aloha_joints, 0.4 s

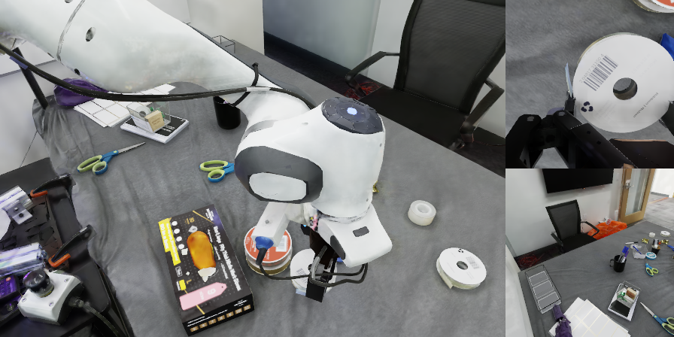R joints -41 53 -5 -76 5 130 11, 524 -520 76, -1 0 -100, 87 50 -1, 79. Camera 264 -724 629, 40 63 -67, 82 -57 -6
[-0.718, 0.931, -0.086, -1.330, 0.085, 2.261, 0.196, 0.89]

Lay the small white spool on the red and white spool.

[-0.717, 0.932, -0.084, -1.329, 0.084, 2.264, 0.197, 0.79]
